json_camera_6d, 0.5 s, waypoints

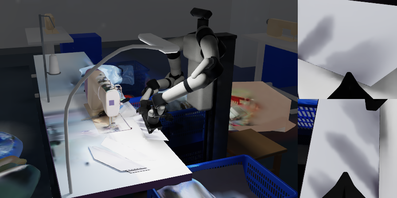R 2 136 1929, 19 92 -34, -92 4 -40, 0. L 8 171 1829, -13 72 68, 37 67 -64, 0. Camera 819, 0 -94 -34
{"right": {"position": [0.002, 0.136, 1.929], "rotation": [0.357, -0.385, -0.851, -0.915, 0.040, -0.401], "gripper": 0.000}, "left": {"position": [0.008, 0.171, 1.829], "rotation": [0.920, -0.163, 0.355, 0.367, 0.672, -0.643], "gripper": 0.000}}

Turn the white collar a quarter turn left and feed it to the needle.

{"right": {"position": [0.002, 0.153, 1.933], "rotation": [0.350, -0.397, -0.848, -0.917, 0.040, -0.397], "gripper": 0.000}, "left": {"position": [0.009, 0.189, 1.837], "rotation": [0.917, -0.162, 0.365, 0.373, 0.672, -0.639], "gripper": 0.000}}
